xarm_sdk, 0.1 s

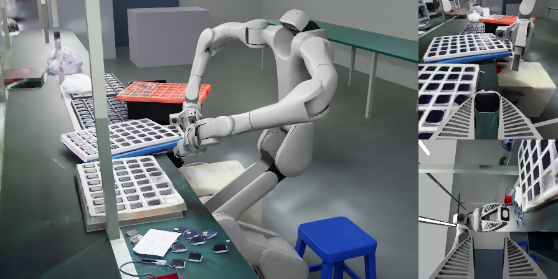R 387 -90 209, 31 95 0, 0 0 -100, 53. L 457 13 173, 0 -85 -52, -100 0 0, 41. Camera 950 1690 861, -32 -88 -34, -94 34 0
right.set_servo_cartesian([387.4, -90.3, 208.6, -90.0, 0.1, -17.9])
right.set_gripper_position(372)
left.set_servo_cartesian([456.5, 13.4, 173.5, 179.7, -58.6, -89.5])
left.set_gripper_position(292)

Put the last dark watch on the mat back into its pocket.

right.set_servo_cartesian([386.1, -89.8, 208.2, -90.1, 0.2, -17.7])
right.set_gripper_position(385)
left.set_servo_cartesian([471.4, 5.9, 167.8, 179.7, -48.7, -89.6])
left.set_gripper_position(254)
